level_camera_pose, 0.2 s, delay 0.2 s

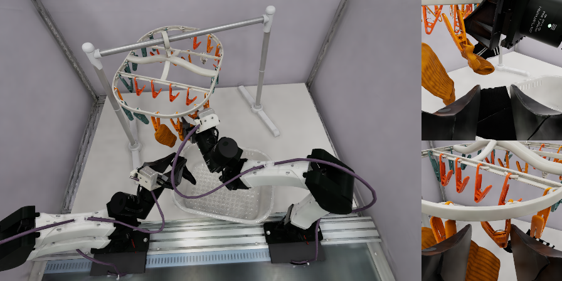R -77 553 473, -42 -28 86, 90 -1 43, 45. L -124 619 355, 52 -36 78, 83 2 -55, 38. Camera 881, -2 83 56, 100 3 0
R481638368458472586590499543045 L469655339552464578583502445038

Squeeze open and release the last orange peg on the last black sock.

R483637369455473585588499547010 L469655339552464578583501445000
